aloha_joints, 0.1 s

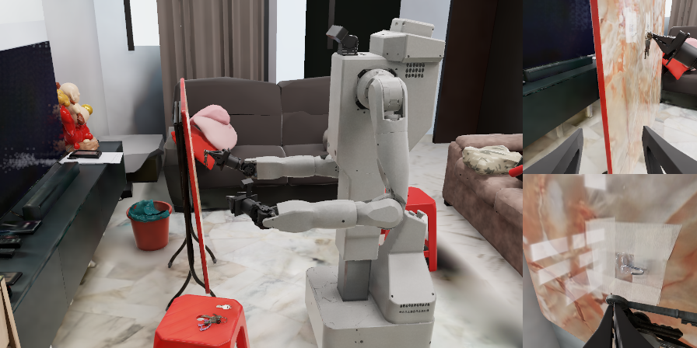R joints -1 -3 -3 88 -93 -7 28, 664 -246 450, 89 7 45, 45 3 -89, 2. L joints -3 20 0 -93 22 -2 57, 563 169 392, 53 -85 5, -85 -53 0, 47. Torso joints -355. Base. Camera 603 1826 1092, -9 -94 -34, -100 9 0
[-0.059, 0.344, -0.009, -1.626, 0.376, -0.042, 0.990, 0.52, -0.009, -0.055, -0.045, 1.541, -1.618, -0.127, 0.492, 0.02, -0.355, 0.000, 0.000, 0.000]

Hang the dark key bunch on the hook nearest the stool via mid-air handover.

[-0.059, 0.344, -0.009, -1.626, 0.376, -0.042, 0.990, 0.53, -0.022, -0.057, -0.047, 1.525, -1.618, -0.126, 0.495, 0.00, -0.355, 0.000, 0.000, 0.000]
